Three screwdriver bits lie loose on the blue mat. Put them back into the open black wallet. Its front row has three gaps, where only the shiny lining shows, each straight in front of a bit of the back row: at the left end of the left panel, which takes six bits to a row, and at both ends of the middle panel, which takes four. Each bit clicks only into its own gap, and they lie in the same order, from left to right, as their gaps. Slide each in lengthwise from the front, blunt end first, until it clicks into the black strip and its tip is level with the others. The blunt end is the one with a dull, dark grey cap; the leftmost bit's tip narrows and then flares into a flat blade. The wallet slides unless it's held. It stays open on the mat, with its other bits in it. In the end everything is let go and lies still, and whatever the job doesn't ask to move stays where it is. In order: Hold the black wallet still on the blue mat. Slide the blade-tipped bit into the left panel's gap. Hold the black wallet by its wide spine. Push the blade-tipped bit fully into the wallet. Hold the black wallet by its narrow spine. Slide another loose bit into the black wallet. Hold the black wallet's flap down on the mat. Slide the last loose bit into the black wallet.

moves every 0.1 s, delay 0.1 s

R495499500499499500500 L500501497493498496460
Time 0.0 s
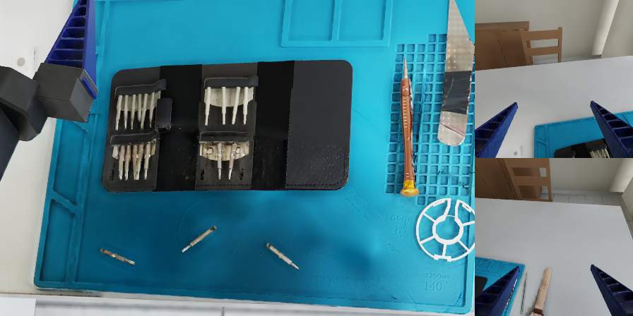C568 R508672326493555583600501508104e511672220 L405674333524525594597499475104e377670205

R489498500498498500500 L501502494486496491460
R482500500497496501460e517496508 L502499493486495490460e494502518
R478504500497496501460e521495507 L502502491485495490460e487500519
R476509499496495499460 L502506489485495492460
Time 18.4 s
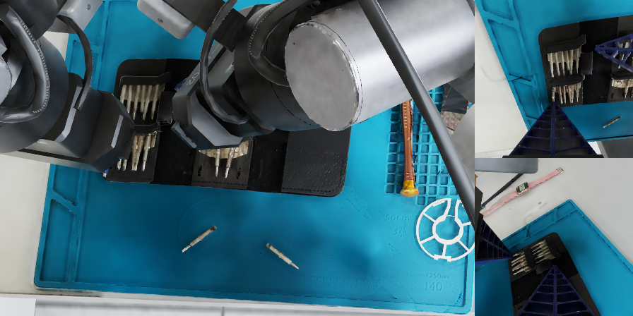C568 R418716324424561521547530583000e510651261 L403716309500600499597500476002e355631273

R501504499 L502499498501497500500
R501504499 L502499499
R501504499
R501504499
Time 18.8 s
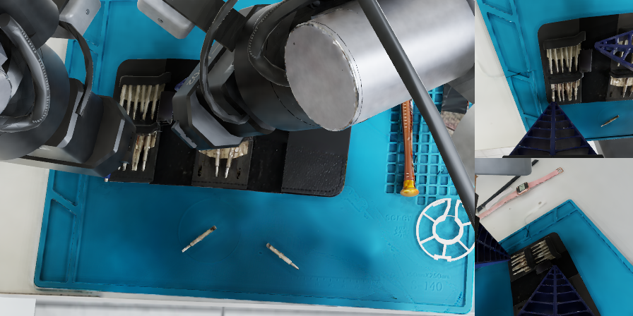C568 R418716324424561521547530583000e510651261 L403716308500600499598500479002e355631272

R501504499
R501504499
R501504499
R501504499
R501504499
R501504499
R501504499
R501504499
R501504499
R501504499
R501504499
R501504499 L501500501
R501504499 L501500502
R501504499 L500501503
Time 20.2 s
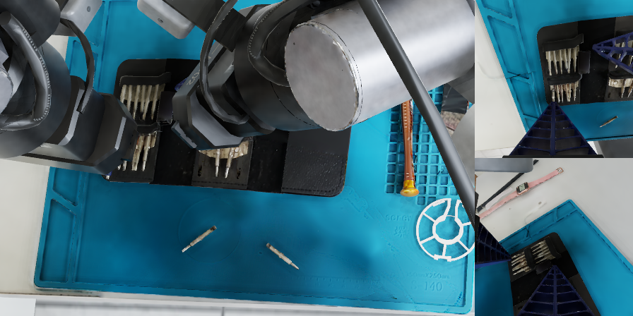C568 R418716324424561521547530583000e510651261 L403716309500600500598500479002e355631273

R501504499 L500501503
R501504499 L501500503
R501504499 L501500504
R501504499 L501500505
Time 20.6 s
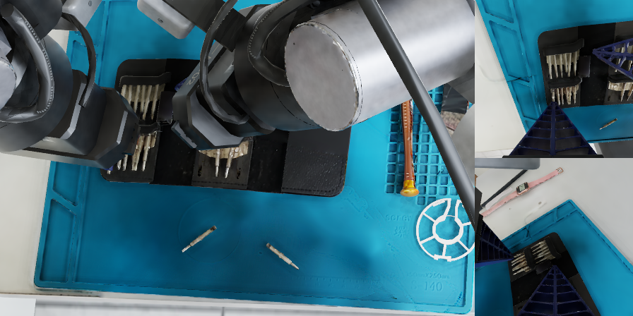C568 R418716324424561521547530583000e510651261 L404716310500600500598500479002e356632273

R501504499 L500500503
R501504499
R501504499
R501504499
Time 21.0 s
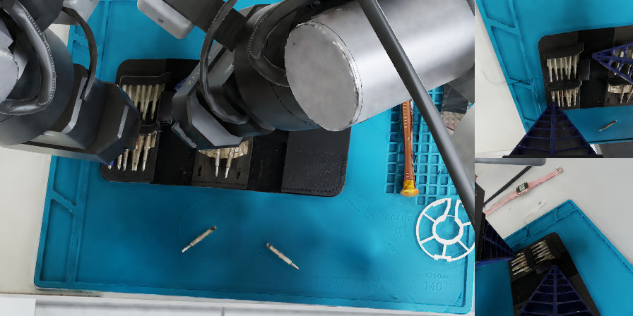C568 R418716324424561521547530583000e510651261 L404716311500600500598500479002e356632273

R501504499
R501504499
R501504499
R501504499
R501504499
R501504499
R501504499
R501504499
R501504499
R501504499 L500500500500500500514
R501504499 L500500500500500500506
R501504499
R501504499 L502500498
R501504499
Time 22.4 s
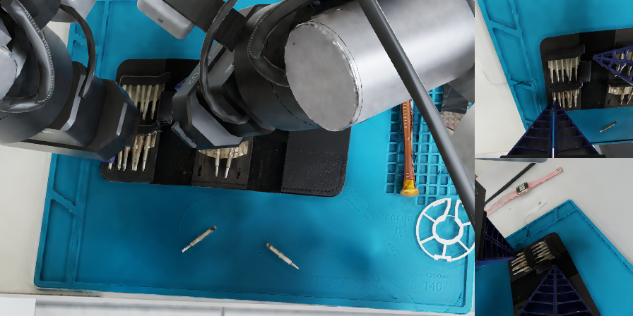C568 R418716324424561521547530583000e510651261 L404716312500600500598500479005e356631273

R501504499
R501504499
R500501500 L500497499
R499499500 L500494499
R500494500 L500490499
R500489500 L498488498
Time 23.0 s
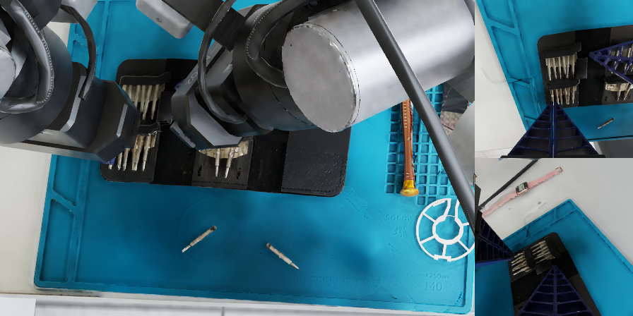C568 R418716324424562521548530583000e510651261 L404714311500600500598500478004e356631274

R505486500 L501490496501506500500
R509484501502499502500 L505492495501512500500
R521490500502499503500 L510494490500516500509
R529493498502499504500 L512496486500517500509
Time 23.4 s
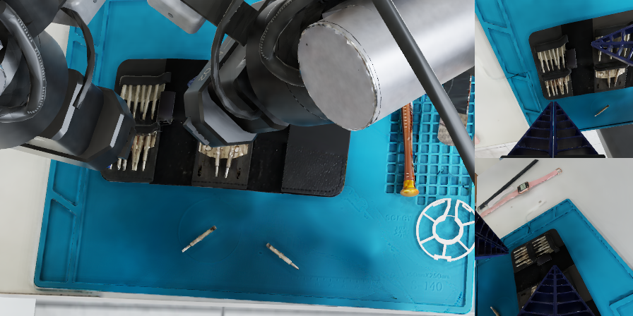C568 R423712324424562521547529583000e515650261 L406710309500600500594500467006e355629274

R518496499 L508498490500510500505
R516498500501499502500 L511500489500511500500
R522499499502498503500 L515500485500516501500
R519501502 L512500487500512500500
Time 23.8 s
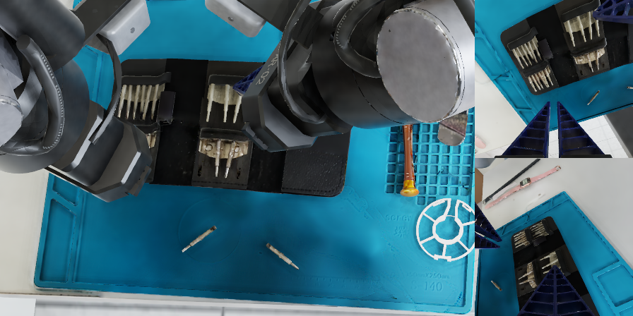C568 R433713322422560519544529585000e522651258 L410710304500600500586500449012e356629274

R510502501 L511500489500512500500
R508502501501499503500 L512501487500514500500
R509504501 L512501488500512500500
R503501502 L508502491500510500500
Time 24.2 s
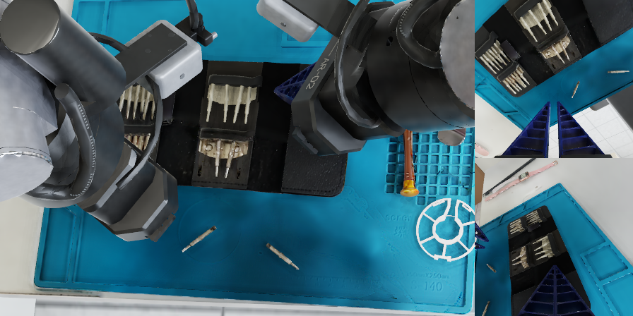C568 R439715321421558519542529586000e526652255 L416710298500600500575500434012e359630276

R499499502 L508502491500510500500
R499500502 L508502492500508500500
R499500502 L506502494500507500500
R499500502 L504502496500505501500
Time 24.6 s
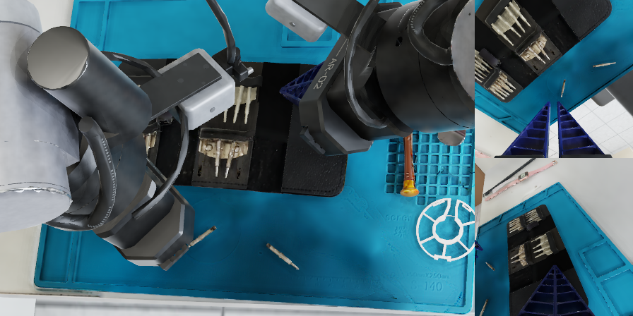C568 R440716322421558519542530586000e526652255 L419711295500600500566500425012e360631276

R499501502 L503502496500505500500
R499502502 L503503497500507500500
R499502502 L503504497500507500500e502497503
R500503501 L504503497500507500500
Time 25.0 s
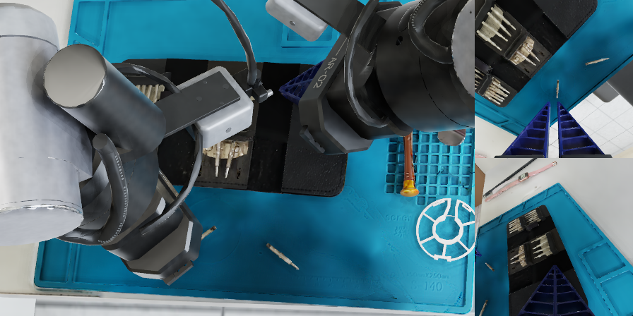C568 R439716322420557519542530586000e525653255 L420711293500600500559500419012e361631277

R500503501 L501502498500505500500
R500503501 L501501498
R500503501
R500503501
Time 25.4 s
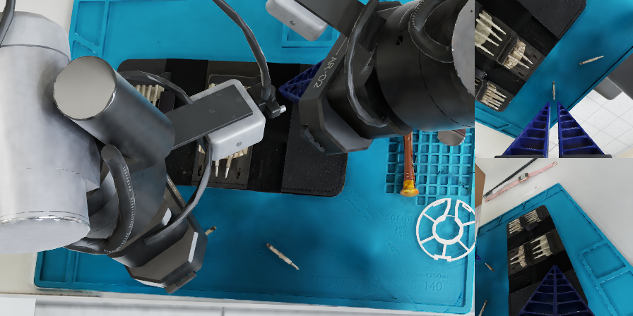C568 R439716322420557519542530586000e525653255 L421712292500600500554500416012e362631277

R500503501
R500503501
R500503501
R500503501
R500503501
R500503501
R500503501
R500503501
R500503501
R500503501
R500503501 L500504500
R500503500 L500507500
R500503500 L500506500
R500503501 L500505500
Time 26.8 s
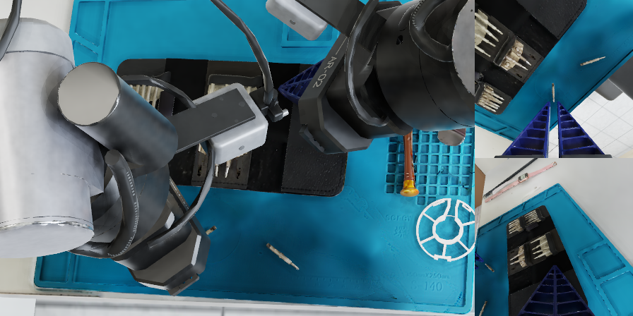C568 R439716322420557519542530586000e525653255 L421714292500600500554500416012e362631277

R500503501 L500507500
R500503500 L500507500
R500503500 L500505500
R500503501 L500504500
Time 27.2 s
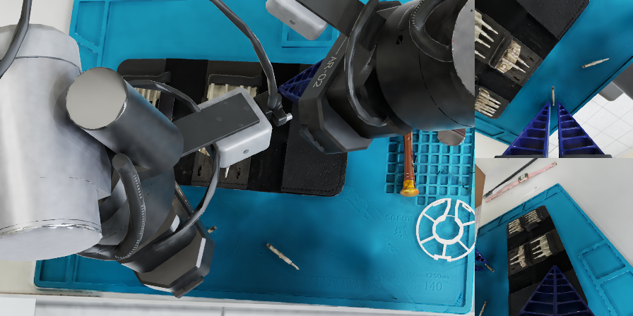C568 R439716322420557519542530586000e525653255 L421716292500600500554500416012e362632277

R500503500 L500503500
R500503500 L500502500
R500503500
R500503500
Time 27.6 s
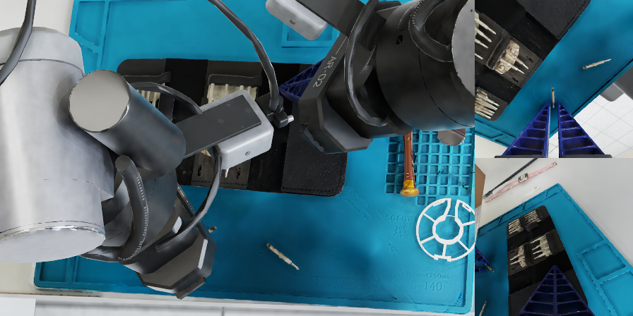C568 R439716322420557519542530586000e525653255 L421717292500600500554500416012e363633277

R500503500
R500503500
R500503500
R500503500
R500503500
R500503500
R500503500
R500503500
R500503500
R500503500
R500503500
R500503500 L500501501500499500488
R500503500 L500501501500499500488
R500503500 L501501498
R500503500 L502501497
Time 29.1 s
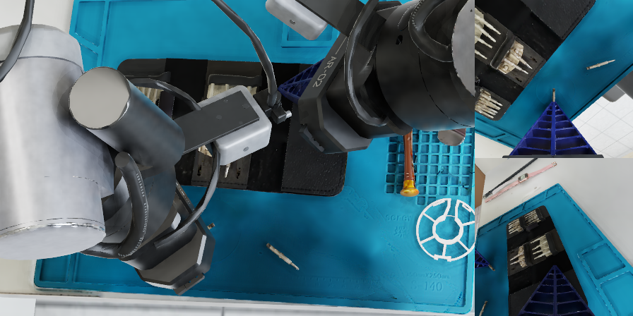C568 R439716322420557519542530586000e525653255 L420717293500600501555501416002e363633277

R500503500 L502501497
R500503500 L502501498
R500503500 L502497498
R500503500 L502494497
R500503500 L501491501500493500500
R500503500 L499490504501486500500
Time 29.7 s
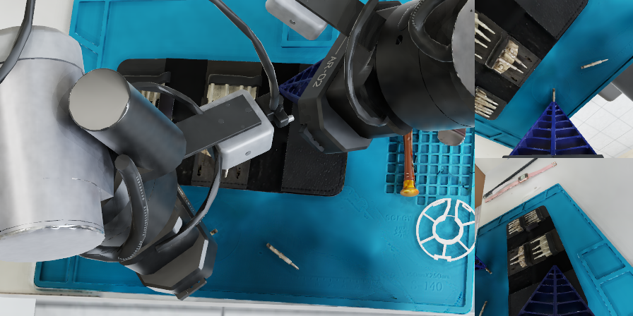C568 R439716322420557519542530586000e525653255 L421716292500600499556499417002e363633277

R500503500 L499491509501483500500
R500503500 L499492510500482501500
R500503500 L500493514500481501500
R500503500 L501493517500481500500
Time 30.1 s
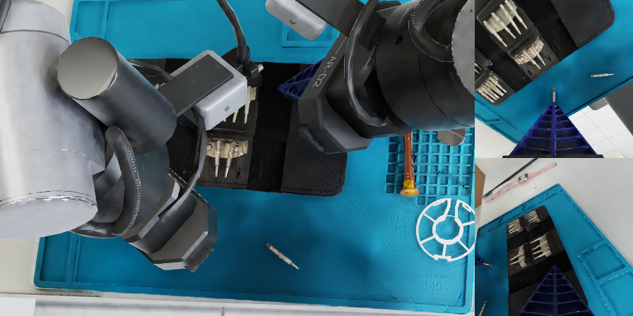C568 R439716322420557519542530586000e525653255 L421713295500600500576500435002e363632277

R500503500 L500495518500481500500
R500503500 L500497515501484500500
R500503500 L500498511501489500500
R500503500 L500499509500490501500
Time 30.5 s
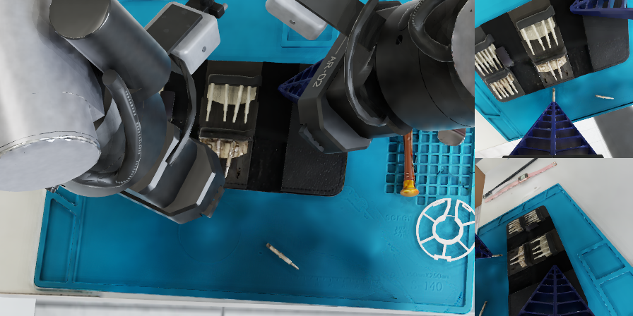C568 R439716322420557519542530586000e525653255 L422712300501600500589500455002e365633278

R500503500 L500500509500489501500
R500503500 L500500509500489500500
R500503500 L500500507500492500500
R500503500 L500502505500489500500
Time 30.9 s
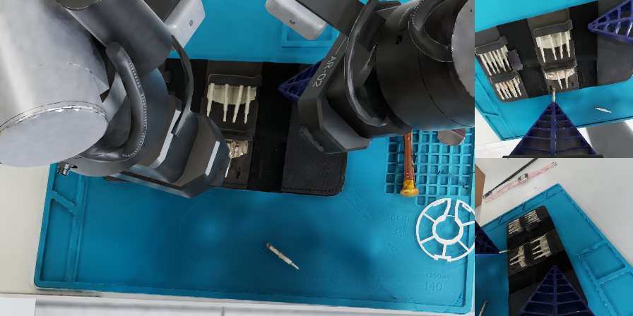C568 R439716322420557519542530586000e525653255 L422712304500600500595500469002e366633278

R500503500 L500505504500485500500
R500503500 L499503503501491500500
R500503500
R500503500 L500498502e500495503
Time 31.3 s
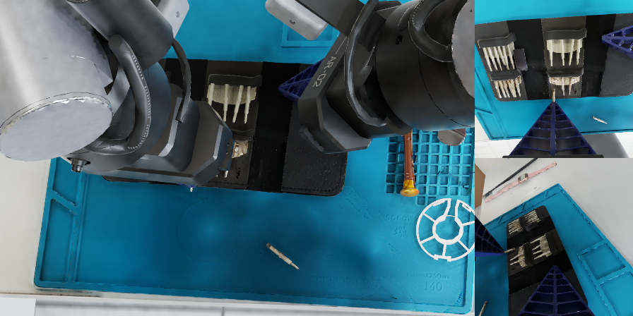C568 R439716322420557519542530586000e525653255 L422714304500600500598500482002e366634278

R500503500 L500499502e500495503
R500503500 L499498502
R500503500
R500503500
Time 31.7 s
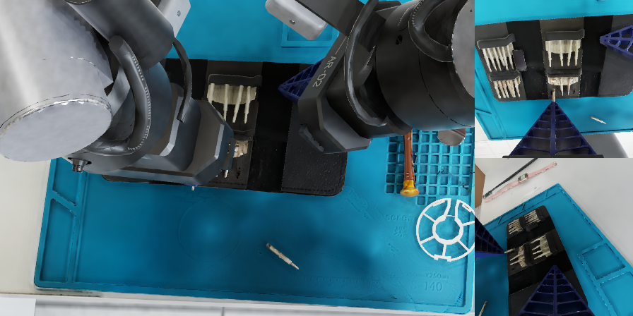C568 R439716322420557519542530586000e525653255 L423714305500600500598500483002e366633278

R500503500
R500503500
R500503500
R500503500
R500503500
R500503500
R500503500
R500503500 L500503501500498500500
R500503500 L500506502500496500500
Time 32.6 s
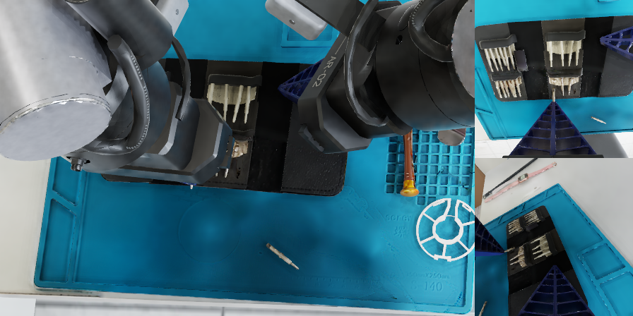C568 R439716322420557519542530586000e525653255 L423713305500600501599500483002e366633278

R500503500 L499507503
R500503500 L500506502
R500503500 L501504503
R500503500 L501502504
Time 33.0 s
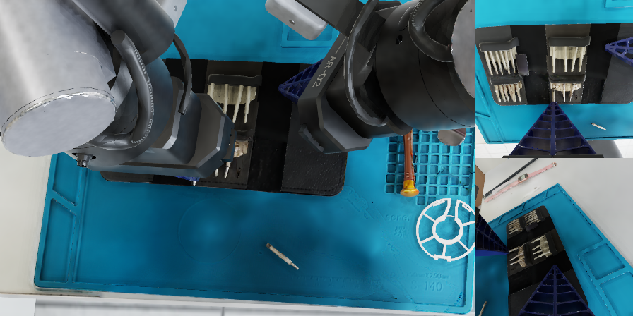C568 R439716322420557519542530586000e525653255 L422715306500600501599500486002e367634278

R500503500 L501501505
R500503500 L501501505
R500503500 L502500505
R500503500 L501500505
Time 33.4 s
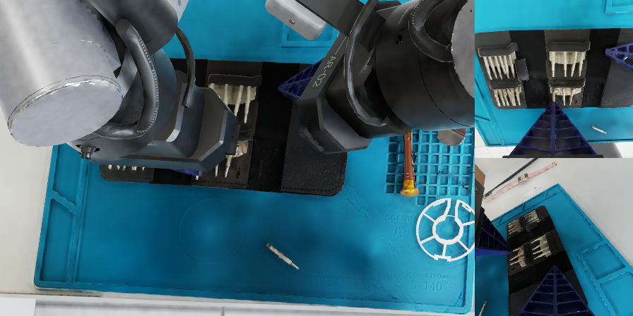C568 R439716322420557519542530586000e525653255 L423716308500600500599500486002e368634279

R501503500 L500500503
R501503500
R500503500
R500503500
R501503500
R501503500
R500503500
R500503500
R501503500
R501503500
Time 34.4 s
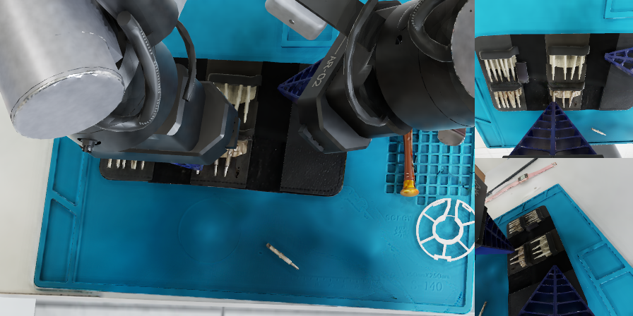C568 R439716322420557519542530586000e525653255 L423716308500600500599500486002e369634279

R500503500
R500503500
R501503500
R501503500 L501500501500500500514
R501503500 L501500501500500500508
R501503500
R500503500 L499501498
R500503500 L499501498
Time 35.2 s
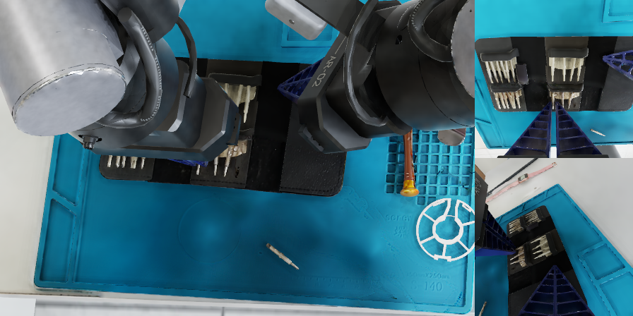C568 R439716322420557519542530586000e525653255 L423716309500600501599500486008e369634279

R501503500
R501503500
R500501500 L500497499
R500499500 L500494499
R500494500 L500490499
R500490500 L500488498
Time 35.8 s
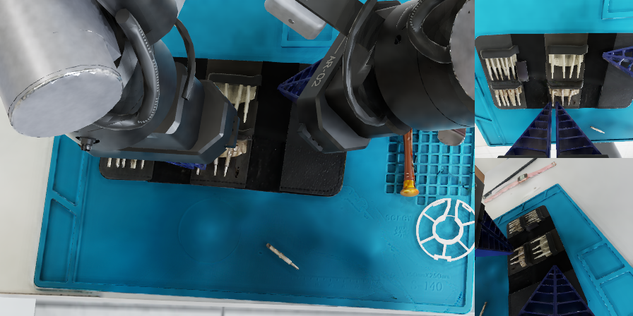C568 R440716322421558519543530585000e525653255 L423714308500600500599500486008e368633279

R502489501 L502489497500492500500
R504491501 L504491496500484500500
R509495500 L508494491500482500505
R512497498 L511496487500482500505
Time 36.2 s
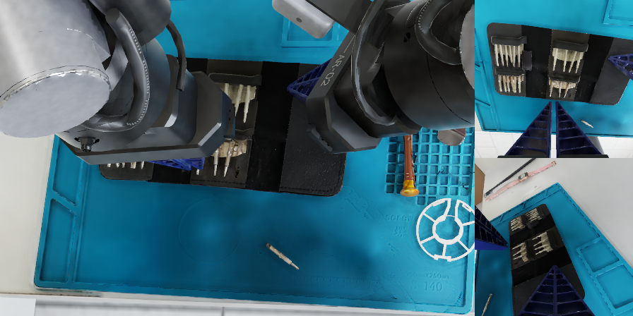C568 R442714321421558519542530586000e528652254 L424710307500600500600500503009e368633279

R510499500501501501500 L516498484500482500500
R506501501 L517498483500482500500
R501501501 L517499481500482499500e505502501
R499500503 L517500481500481499500e505501502
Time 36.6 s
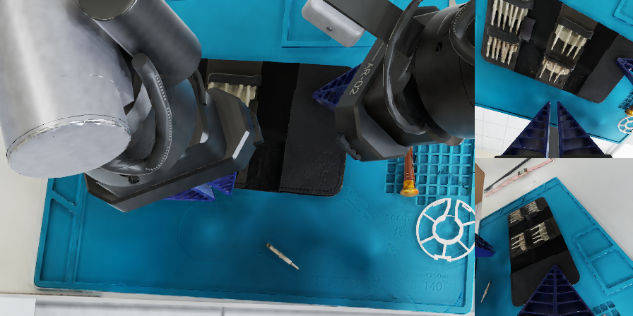C568 R446715320421558519542530586000e530652252 L430710300500600500595500532012e370635279

R499501503 L516501482500483500500
R499502502 L515501485500486500500
R499503502 L510501488500490500500
R500503502 L507502491500491500500
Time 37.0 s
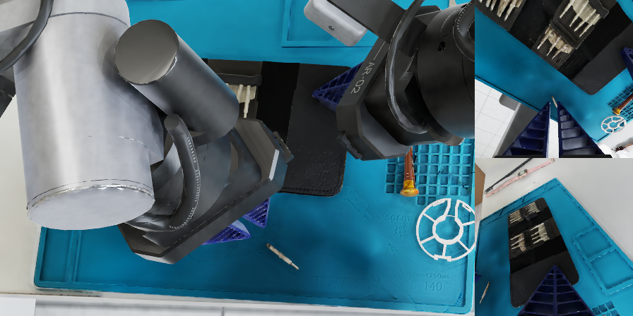C568 R446716320420557519542530586000e530652252 L436710293500600500584500554012e372637279

R500502501 L507502492500490500500e504497503
R500502501 L506502493500491500500e504495504
R500502501 L504500496500494501500
R500502501 L503500497500496500500
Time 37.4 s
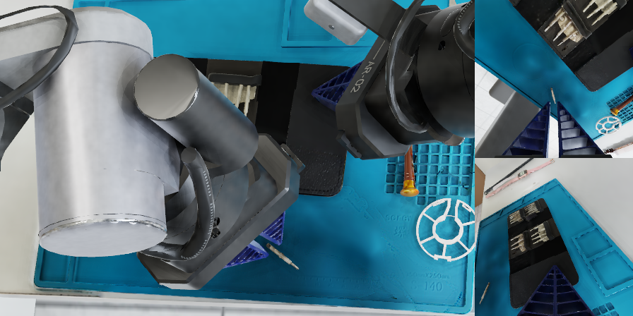C568 R446716320420557519542530586000e530652252 L438711290500600500576500565012e373637279

R500502501 L504502497500494500500
R500502501 L504503497500490500500
R500502501 L504503496500490500500e502498502
R500502501 L503502497500492500500e501496503
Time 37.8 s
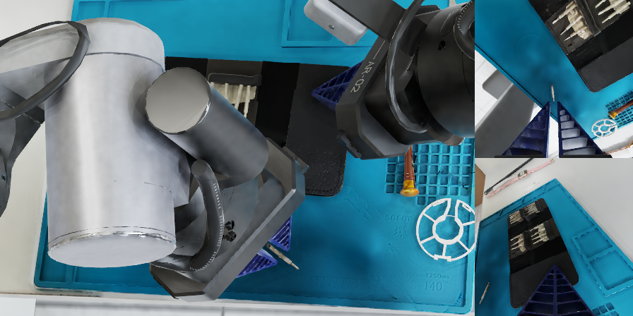C568 R446716320420557519542530586000e530652252 L440712289500600500568500574012e374638279

R500502501 L501501499500496500500
R500502501
R500502501
R500502501
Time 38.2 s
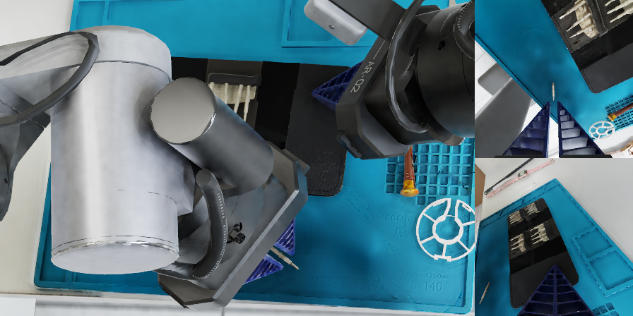C568 R446716320420557519542530586000e530652252 L440712288500600500564500577012e374637279

R500502501
R500502501
R500502501
R500502501
R500502501
R500502501
R500502501
R500502501
R500502501
R500502501 L500504500
R500502501 L499507499
R500502501 L499505500
R500502501 L500505500
R500502501 L501507500
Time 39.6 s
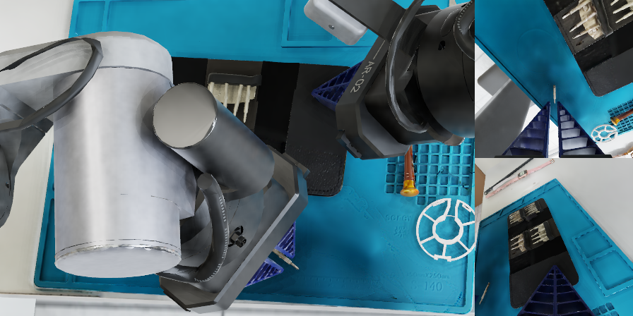C568 R446716320420557519542530586000e530652252 L440714288500600500563500577012e374638279

R500502501 L501506499
R500502501 L501504500
R500502501 L501504500
R500502501 L501504500
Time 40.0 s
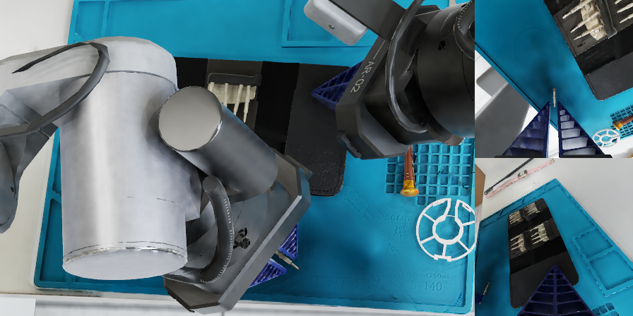C568 R446716320420557519542530586000e530652252 L440716288500600500563500577012e374639278

R500502501 L501503500
R500502501
R500502501
R500502501
R500502501
R500502501
R500502501
R500502501
R500502501
R500502501
R500502501
R500502501
R500502501
R500502501
R500502501 L501500499500500500488
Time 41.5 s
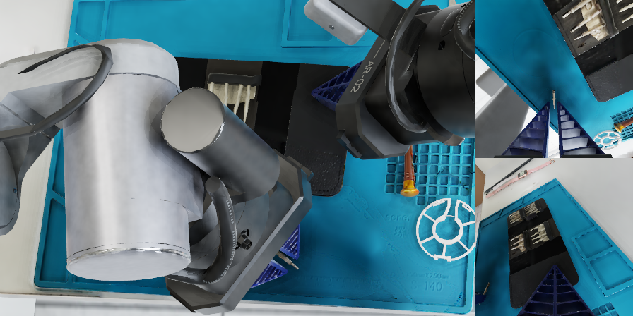C568 R446716320420557519542530586000e530652252 L440717288500600500563500577013e374639278

R500502501 L501500499500500500488
R500502501 L502501501
R500502501 L502501501
R500502501 L502500501
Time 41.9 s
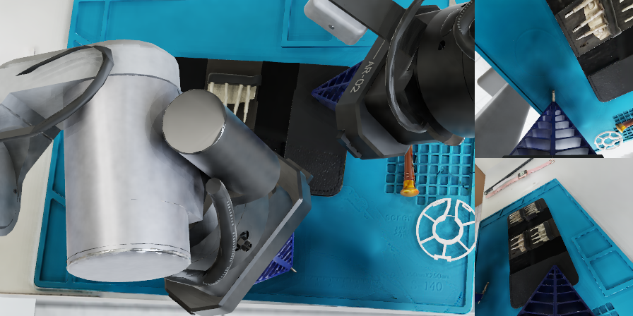C568 R446716320420557519542530586000e530652252 L439717288500600499563501577002e374639278

R500502501 L502500501
R500502501 L502497501
R500502501 L502493501
R500502501 L501491503501508500500
R500502501 L498491504500516500500
R500502501 L494492507500518500500
R500502501 L492493511501518501500
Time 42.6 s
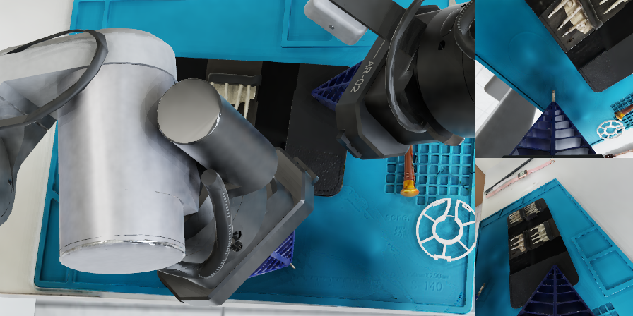C568 R446716320420557519542530586000e530652252 L440714289501600500575500566002e374637279

R500502501 L491494514500518501500
R500502501 L490494516500518500500
R500502501 L488495518501518500500
R500502501 L489496518500519501500
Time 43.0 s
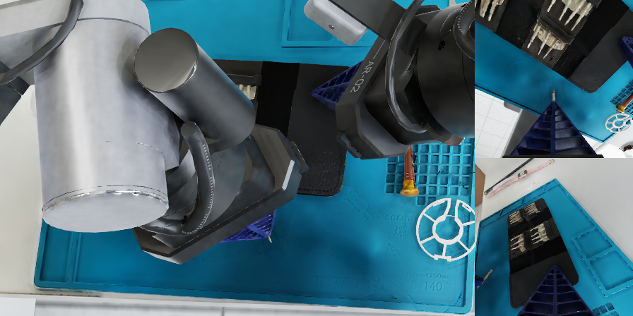C568 R446716320420557519542530586000e530652252 L436712294501600500591499542002e373633281

R500502501 L489498517500517501500
R500502501 L491499515500514500500
R500502501 L493499510500510500500
R500502501 L494500508500509500500
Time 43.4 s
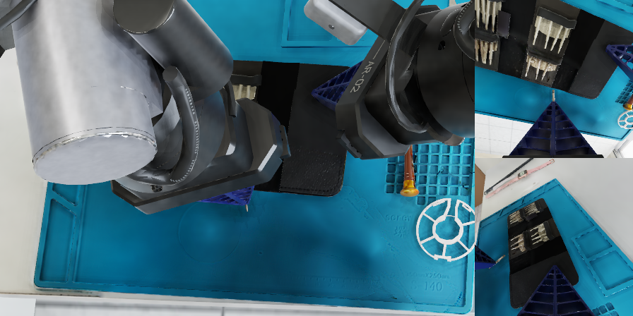C568 R446716320420557519542530586000e530652252 L433712300500600500598500518002e372630282

R500502501 L495501507500510501500
R500502501 L495501507500509501500
R500502501 L497500505500508500500
R500502501 L497502504500511500500
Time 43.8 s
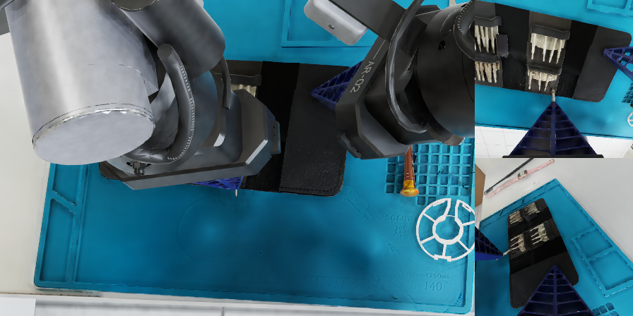C568 R446716320420557519542530586000e530652252 L431712303500600500600500504002e372629283

R500502501 L496504504500515500500
R500502501 L497502503500510500500
R500502501 L499500501500503501500
R500502501
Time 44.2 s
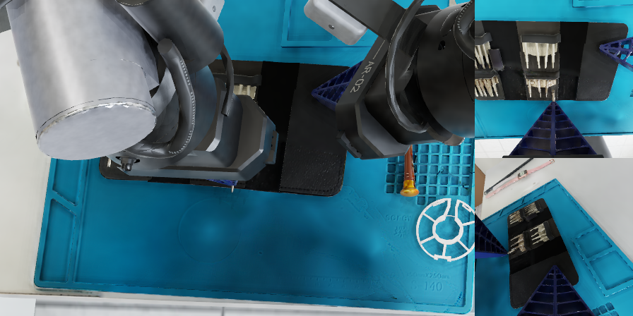C568 R446716320420557519542530586000e530652252 L430714304500600500599500488002e372629283

R500502501
R500502501
R500502501
R500502501
R500502501
